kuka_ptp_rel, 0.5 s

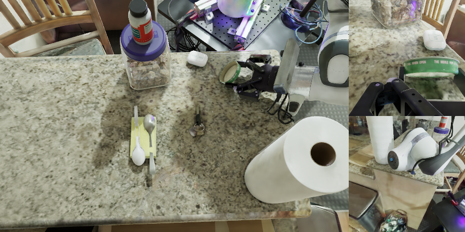R joints 24 25 37 -118 -55 76 -28, 381 234 28, 32 -87 -38, -93 -37 4, 70. Camera 792 382 733, -26 -25 -93, -67 74 0

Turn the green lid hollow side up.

PTP_REL {A1 0.13, A2 0.68, A3 -0.15, A4 -0.03, A5 -0.27, A6 0.24, A7 0.44}
GRIP(28.9)
